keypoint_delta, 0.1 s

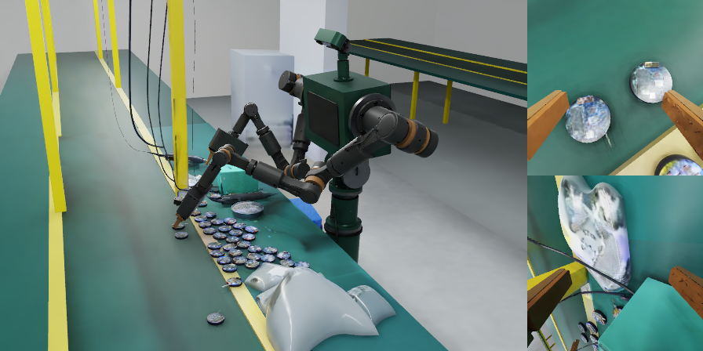R -200 750 2165, -52 83 -19, 79 55 27, 72. L -284 788 1712, -52 84 14, 24 -1 97, 64. Camera 832, 0 34 94, 100 0 0

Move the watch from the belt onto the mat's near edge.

R500500502504502502497497499 L488472547493500496503499485
